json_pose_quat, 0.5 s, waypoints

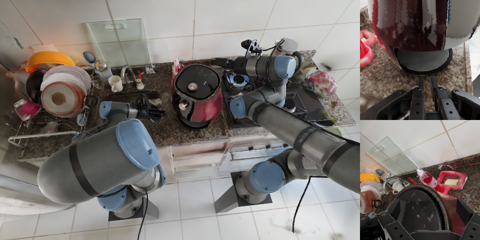R 489 -184 366, 66 56 -50, 23 -79 -57, 87. L 399 95 138, 24 -77 -59, -96 -29 -1, 13. Camera -148 41 968, 51 -3 -86, -10 -99 -2
{"right": {"position": [0.489, -0.184, 0.366], "rotation": [0.327, -0.865, 0.011, -0.380], "gripper": 0.087}, "left": {"position": [0.399, 0.095, 0.138], "rotation": [0.268, 0.715, -0.533, 0.365], "gripper": 0.013}}

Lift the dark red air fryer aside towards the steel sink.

{"right": {"position": [0.489, -0.184, 0.360], "rotation": [0.328, -0.865, 0.012, -0.380]}, "left": {"position": [0.400, 0.089, 0.137], "rotation": [0.271, 0.714, -0.533, 0.364], "gripper": 0.012}}
